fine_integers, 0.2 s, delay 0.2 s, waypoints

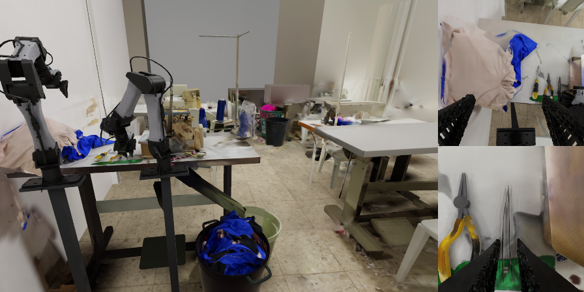R 231 -38 19, 51 -5 -86, -6 -100 3, 27. L 279 259 329, 51 -2 -86, -1 -100 1, 94. Camera -947 -256 466, 92 -21 -34, -22 -98 0
23110,-3786,1914,29877,-823,8233,2671,27893,25912,32896,30150,-105,8299,9397

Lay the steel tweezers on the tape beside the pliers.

21817,-420,10914,29927,-861,8323,2776,27887,25910,32905,30147,-103,8302,9400
